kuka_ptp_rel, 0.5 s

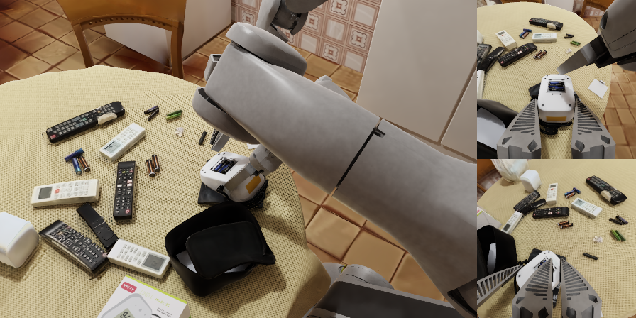R joints 21 -27 -114 -66 90 -42 24, 619 -19 85, 15 46 -88, 76 -61 -20, 17. L joints -32 8 133 -110 -163 -29 55, 527 -7 63, 50 5 -86, 10 -99 0, 92. Camera 90 507 865, 44 -50 -75, -75 -66 0

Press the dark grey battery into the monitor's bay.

R: PTP_REL {A1 -6.76, A2 -4.59, A3 12.98, A4 -4.73, A5 22.05, A6 -4.76, A7 -32.82}
R: GRIP(18.0)
L: GRIP(52.6)
